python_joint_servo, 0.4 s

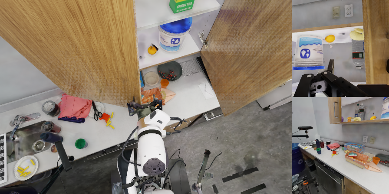R joints -2 -46 -1 -132 -3 148 2, 487 -36 687, 88 -5 -47, 6 100 0, 89. Camera 202 4 1356, 39 -7 -92, -17 -99 0
arm.servo_j([-0.031, -0.806, -0.024, -2.302, -0.056, 2.585, 0.035])
arm.gripper.move(0.089)

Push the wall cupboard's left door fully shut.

arm.servo_j([0.021, -0.595, -0.103, -2.155, -0.030, 2.650, -0.038])
